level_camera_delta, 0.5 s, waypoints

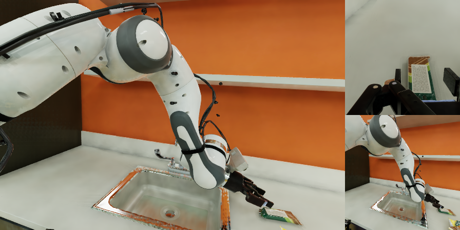R 365 377 558, 91 40 -11, -13 1 -99, 62. Camera 441, 1 16 99, 100 -6 0

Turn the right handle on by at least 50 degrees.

R422440501530547557499
